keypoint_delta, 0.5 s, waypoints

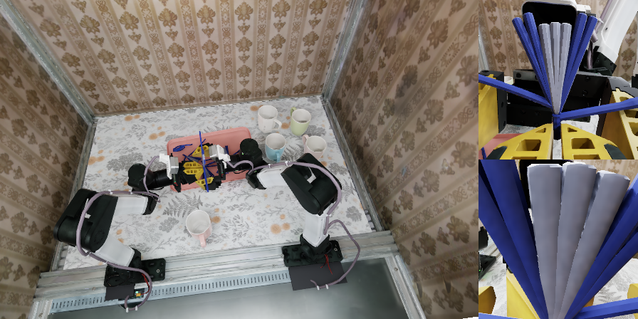R -152 745 442, -98 -4 -17, -16 -14 98, 92. L -142 744 437, 97 -10 20, 20 2 -98, 3. Camera 961, -2 84 54, 100 2 0

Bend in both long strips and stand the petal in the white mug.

R509462490492541518506464504 L500500500499501505501501496
